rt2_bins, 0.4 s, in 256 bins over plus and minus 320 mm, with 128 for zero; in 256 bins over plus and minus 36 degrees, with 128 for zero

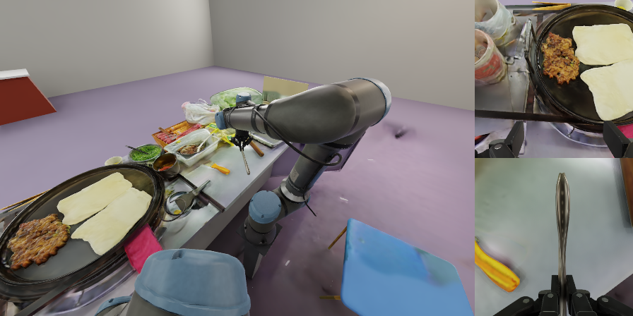R 329 -574 169, 0 0 -100, -65 -76 0, 11. L 377 360 430, 49 -1 -87, -2 -100 -1, 88. Camera -120 0 728, 49 -58 -66, -77 -64 0

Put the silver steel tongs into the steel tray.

0 134 122 130 128 128 119 254 128 128 128 128 128 128 0
